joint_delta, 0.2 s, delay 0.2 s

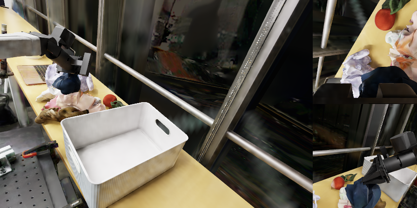R joints 36 132 129 -37 -4 79, 470 412 224, 58 51 -63, -38 -52 -77, 8. Camera 281 -387 560, 62 62 -49, 77 -60 22

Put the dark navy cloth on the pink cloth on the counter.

R524543556507500500492
